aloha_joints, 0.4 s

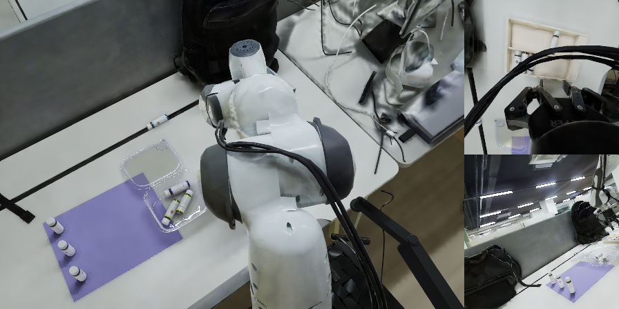R joints -23 32 -9 -106 -4 137 -120, 529 -357 124, -9 -12 -99, -99 -3 10, 48. Camera 37 102 1117, 41 -30 -86, -59 -81 0
[-0.404, 0.565, -0.156, -1.852, -0.074, 2.384, -2.102, 0.59]

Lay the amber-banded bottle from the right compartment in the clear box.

[-0.549, 0.680, -0.123, -1.712, 0.057, 2.380, -2.167, 0.59]
